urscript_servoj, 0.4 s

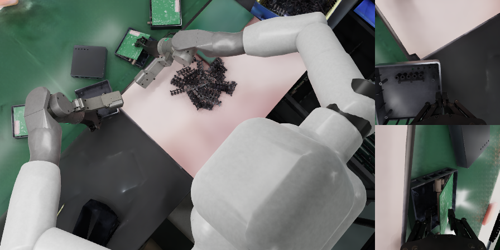R joints 40 35 -75 -72 -24 23 19, 550 -157 11, 66 18 -73, 70 20 68, 28. L joints -83 23 117 -63 -27 3 -59, 462 105 74, -12 -23 -97, -89 46 0, 2. Camera 132 68 1154, 11 -12 -99, -73 -68 0
servoj([0.6932, 0.6131, -1.3006, -1.2617, -0.4231, 0.4053, 0.3274]) # right
rq_move(156) # right
servoj([-1.4422, 0.3994, 2.0367, -1.1075, -0.4639, 0.0600, -1.0281]) # left
rq_move(247) # left

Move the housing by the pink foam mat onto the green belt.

servoj([0.7919, 0.6386, -1.3348, -1.3193, -0.3824, 0.4321, 0.6004]) # right
rq_move(154) # right
servoj([-1.3678, 0.3153, 1.9744, -0.9468, -0.5758, 0.2614, -0.9682]) # left
rq_move(255) # left
